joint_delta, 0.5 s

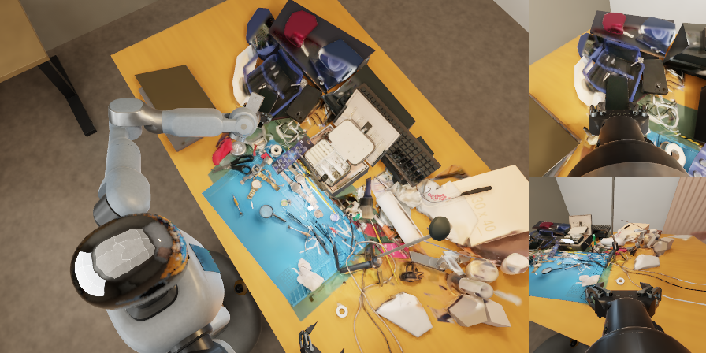R joints -116 71 69 135 26 -30 -30, 300 -331 113, 78 22 -58, 25 -97 -3, 103. L joints 24 -29 20 -96 -109 21 -69, 552 469 45, 47 41 -78, 53 -84 -12, 72. Camera 154 -192 1352, 19 30 -94, 84 -53 0

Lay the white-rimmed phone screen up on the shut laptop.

L460534465435433534430459
